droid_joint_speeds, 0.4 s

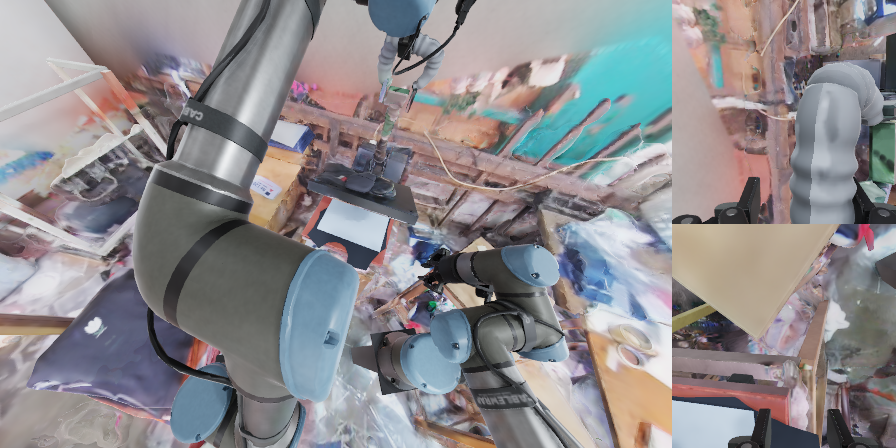R joints -89 -36 -149 -66 96 121, 228 -349 160, 29 10 -95, -85 49 -20, 40. L joints -119 -117 -32 -74 91 -270, 625 -250 633, 62 -35 -70, -61 35 -72, 58. Camera 53 5 747, 55 -12 -83, -12 -99 7

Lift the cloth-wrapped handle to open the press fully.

[0.00, 0.00, 0.00, 0.00, 0.00, 0.00, 0.54, 0.00, -0.11, 0.12, 0.15, 0.00, 0.00, 0.34]
